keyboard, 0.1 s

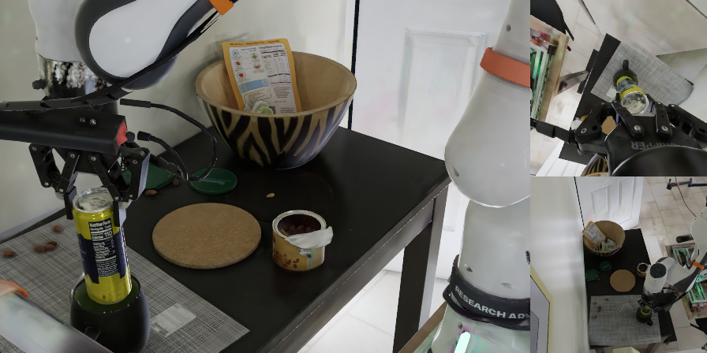R -208 521 779, -2 100 0, -97 -2 22, 58. Camera 756, 0 52 86, 100 0 0

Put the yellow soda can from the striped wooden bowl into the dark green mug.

> f12 x40
